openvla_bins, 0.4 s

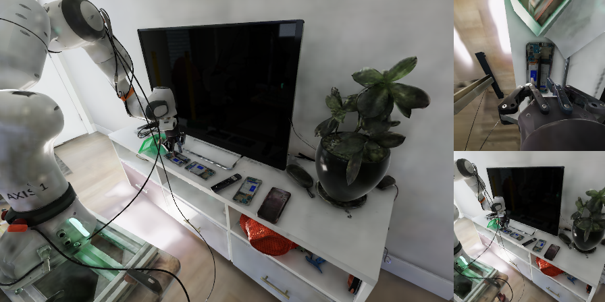R -267 8 1109, 8 84 53, 67 -44 60, 39. Camera 631, -8 -84 -54

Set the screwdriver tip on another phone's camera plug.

128 128 128 128 128 128 116
